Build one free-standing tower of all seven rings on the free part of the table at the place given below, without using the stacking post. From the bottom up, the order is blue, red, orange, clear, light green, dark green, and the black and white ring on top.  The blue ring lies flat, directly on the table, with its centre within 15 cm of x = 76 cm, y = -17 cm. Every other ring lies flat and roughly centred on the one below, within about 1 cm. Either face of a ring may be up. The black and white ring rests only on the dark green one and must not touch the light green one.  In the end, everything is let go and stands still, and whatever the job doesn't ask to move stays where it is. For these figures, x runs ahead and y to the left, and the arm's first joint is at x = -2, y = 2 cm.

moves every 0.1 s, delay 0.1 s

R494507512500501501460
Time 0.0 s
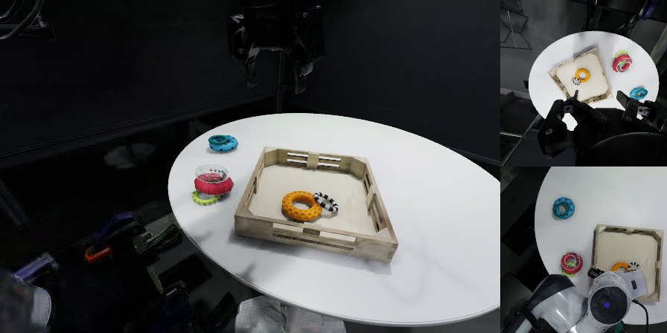C533 R513525344513599509422504563088e411422271

R488513524499501501460
R487515527499501501460
R485518534499502501461
R485520537500503501470
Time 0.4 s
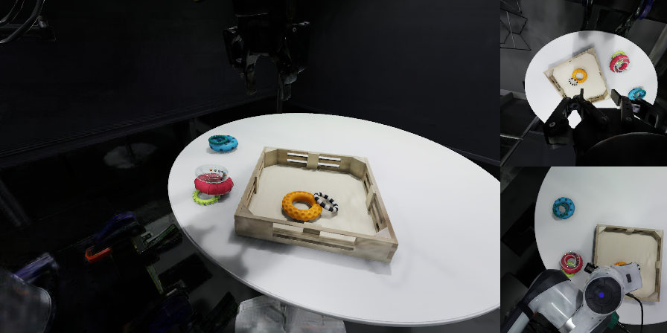C533 R510528348512599508422504563062e413422273

R484521541500503501479
R484522543500503502488
R484522545500503502500
R485521546500503502500
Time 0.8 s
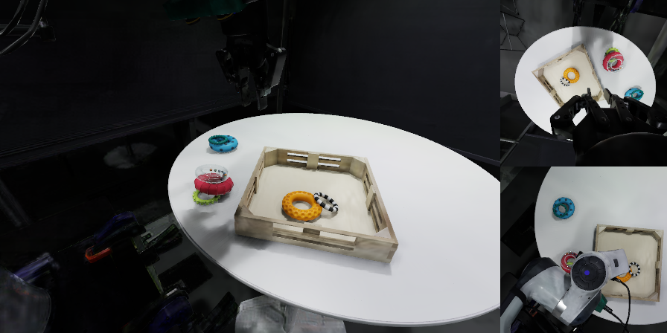C533 R504534358511599506423504564036e417421279

R485521546500503502500
R484521546500504502500
R484522546500504503500
R485522546500504502500
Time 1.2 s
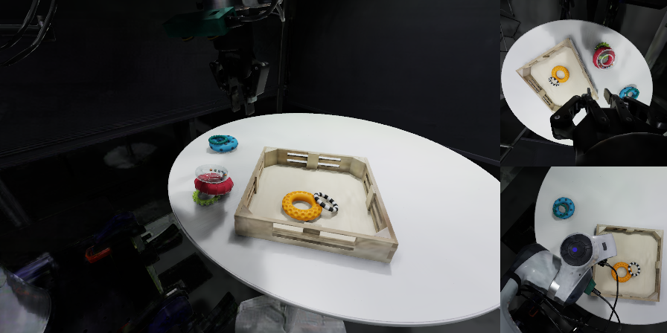C533 R498541370509599505424504565036e422422286

R485522547500503502500
R485522547500503502500
R485522546500503502500
R485523546500503502500
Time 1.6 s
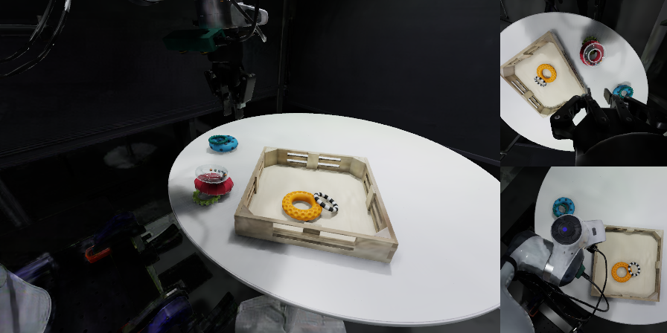C533 R492547382506600504426502567036e427424294

R486523546499503502500
R486523546499503501500
R486523546499503501500
R487523546499503501500
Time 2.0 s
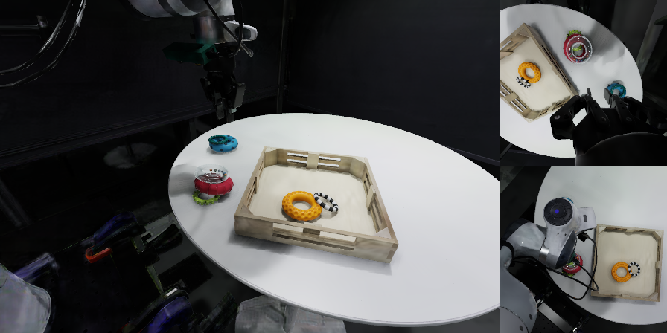C533 R486554394504600503427500569036e432427303

R487523546
R487523546499502500500
R487523546498502500500
R486524546498503501500
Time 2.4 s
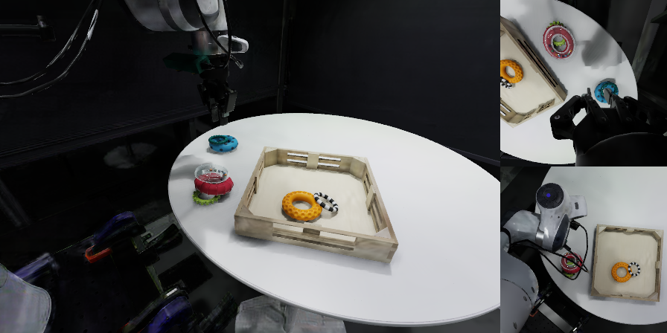C533 R480560406502600502429500570036e437431313

R487524543498503501500
R489522538498503501500
R492518531497502500500
R495516524497502500500
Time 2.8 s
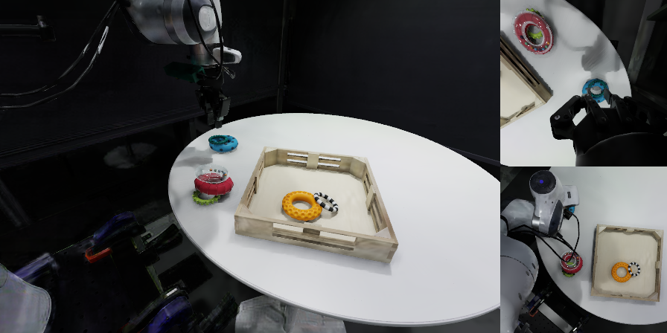C533 R475567418500600502430498572036e439437322

R497514518
R499513514
R500511511
R500509509
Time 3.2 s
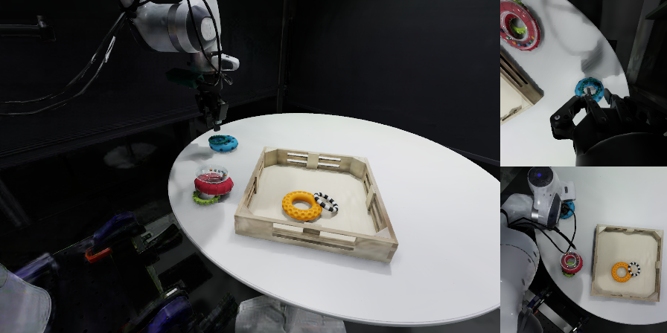C533 R473572423499600501431498572036e441441327

R500507508
R500507507
R500507507
R500506507
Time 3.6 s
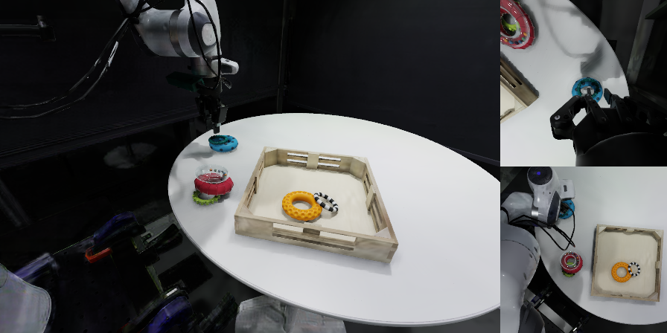C533 R472574425499600501431499572036e442443329

R501504505
R502502504
R503500502
R503499502
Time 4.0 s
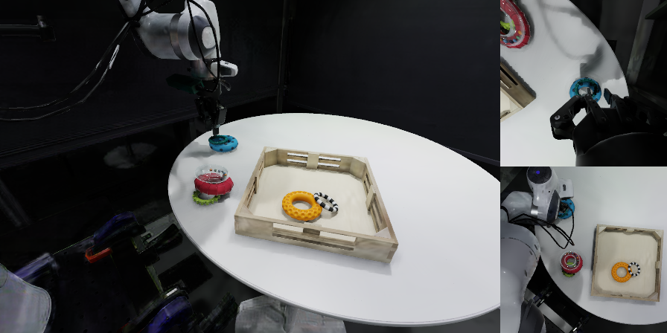C533 R471576427499600501431499572036e442445331

R503499501
R503499501
R502500500
R502500500
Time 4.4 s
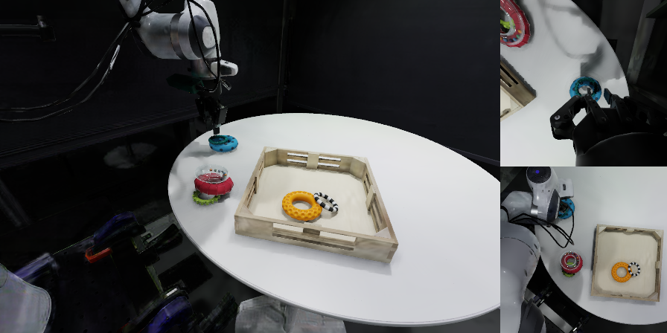C533 R472576427500600501431499573036e442445331

hold
hold
hold
hold
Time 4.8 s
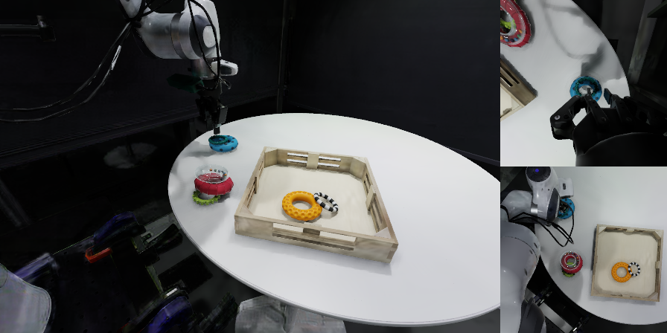C533 R472576427500600500431500573036e442445331

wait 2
R500507500
R501513500
R501517501
R502519503
R502514505
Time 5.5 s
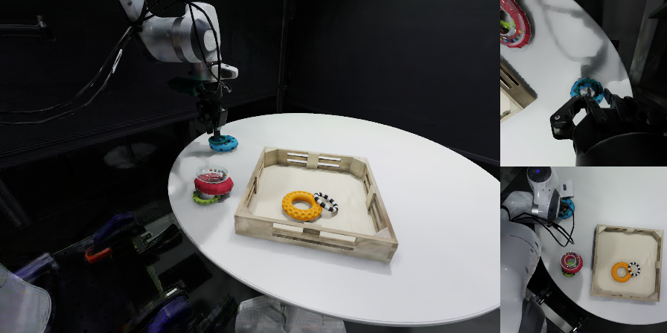C533 R472579426500600498431501573036e442447332

R502508506
R501503506
R501501505
R501500503
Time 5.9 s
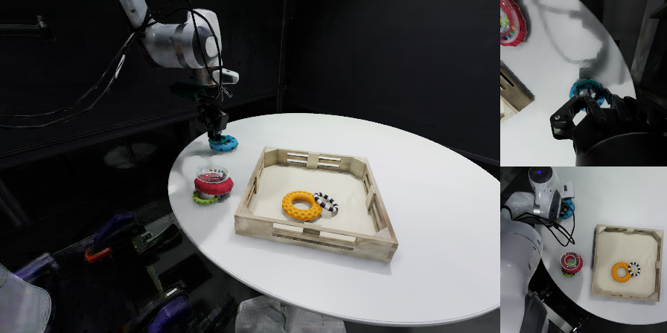C533 R473582427500600498431501573036e443448334

hold
R500501500500500501464
R499501499500500501464
R499501499500500501466
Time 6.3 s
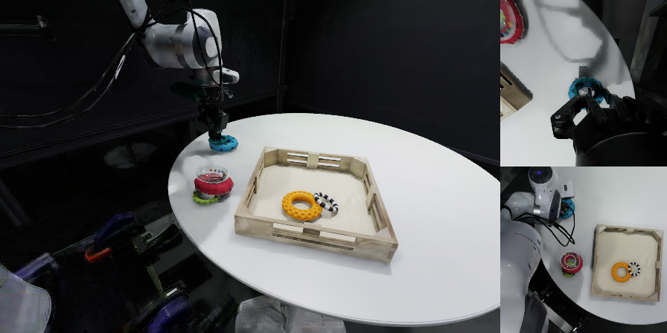C533 R473582427500600500431501573029e443448334

R499500499500500501476
R499500499500500501484
R499500499500500501487
R499500499500500501487
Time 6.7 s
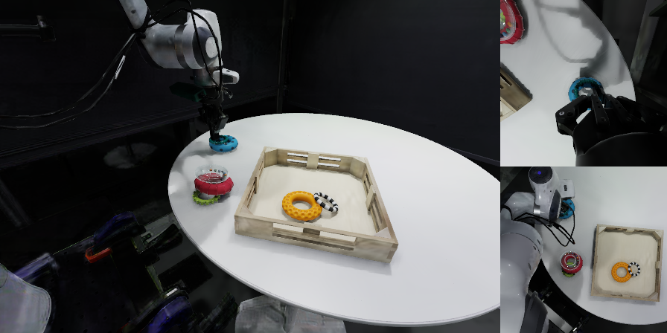C533 R473582427500600499431501573013e443448334

R499500499500500501487
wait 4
R501487494
R503474488
R507473474
R510475460
R509481453
R509492450
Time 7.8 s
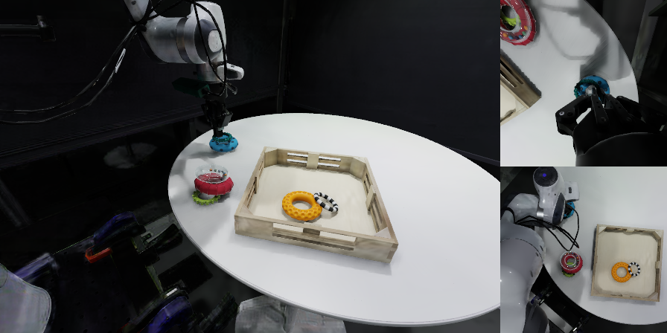C533 R477578422500600500432500573013e444445330

R508499452
R507504456
R503502468
R502505477
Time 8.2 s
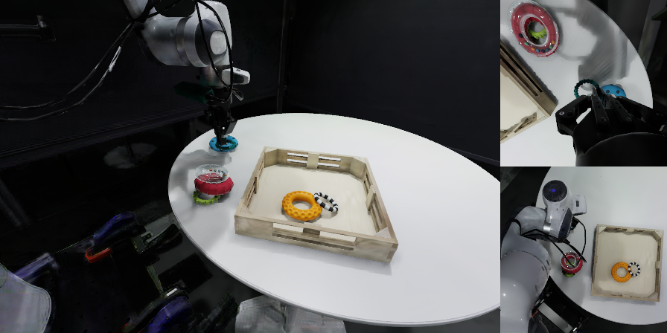C533 R481579409499600498432500573013e444441324

R500506484
R500508488
R502508489
R503508492
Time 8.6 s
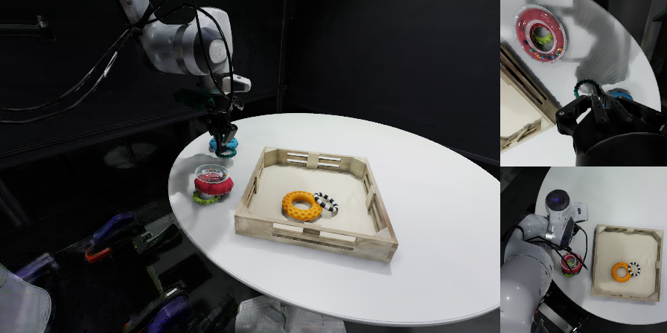C533 R481582405499600499432500573013e445440323

R504507493
R504505496
R503506498
R503507500
